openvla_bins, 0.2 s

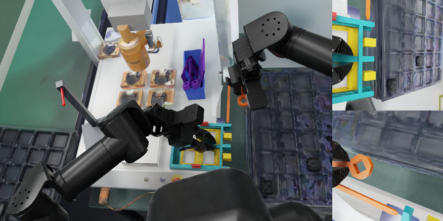R 242 -66 1061, 16 31 94, -96 25 9, 9. L 133 103 992, 76 37 53, -12 89 -45, 11. Camera 967, -18 -47 -86

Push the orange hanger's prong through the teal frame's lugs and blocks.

128 130 127 128 126 128 0 128 128 128 128 128 128 0
